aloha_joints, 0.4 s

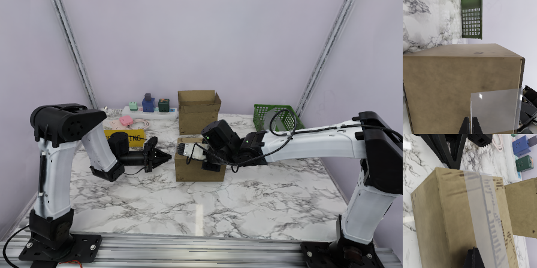R joints 64 104 72 -12 20 -38, 267 17 149, 61 46 -64, 76 -12 64, 0. L joints -19 121 31 79 60 -81, 303 137 86, 18 -98 -9, 0 -9 100, 1. Camera -207 31 640, 77 -2 -64, 1 -100 5
[-0.335, 2.105, 0.544, 1.375, 1.049, -1.411, 0.01, 1.123, 1.816, 1.252, -0.201, 0.352, -0.657, 0.00]

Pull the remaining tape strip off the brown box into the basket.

[-0.300, 1.961, 0.542, 0.927, 1.052, -1.204, 0.00, 1.122, 1.825, 1.222, -0.172, 0.347, -0.651, 0.00]
